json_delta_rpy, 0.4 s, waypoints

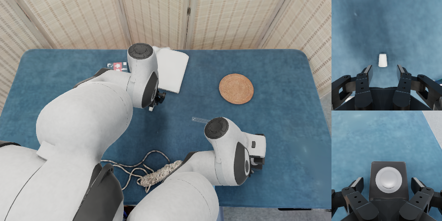R 378 -314 47, -10 -57 -82, -99 16 0, 85. L 599 85 56, 0 0 -100, 21 98 0, 44. Camera 230 -7 857, 38 3 -92, 5 -100 -1

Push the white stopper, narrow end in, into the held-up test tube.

{"right": {"position": {"x": 14.4, "y": 8.1, "z": 46.9}, "rotation": {"roll": 5.4, "pitch": -1.2, "yaw": 0.1}, "grip": 1.00}, "left": {"position": {"x": -0.2, "y": 0.1, "z": 0.2}}}
